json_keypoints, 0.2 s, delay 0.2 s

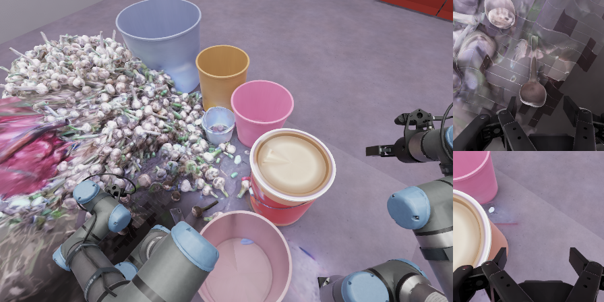R 375 -440 436, 50 0 -87, 2 -100 1, 87. L 235 505 75, 0 0 -100, -15 -99 0, 68. Camera -84 38 1083, 57 3 -82, 4 -100 -1
{"right": {"points": [315.0, -439.8, 540.2, 373.9, -385.9, 435.7, 375.6, -493.3, 436.5]}, "left": {"points": [234.7, 504.3, 195.5, 227.9, 461.2, 75.4, 241.3, 548.2, 75.6]}}

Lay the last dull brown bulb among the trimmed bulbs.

{"left": {"points": [227.0, 513.3, 185.8, 220.8, 469.9, 65.7, 234.0, 557.0, 65.9]}}
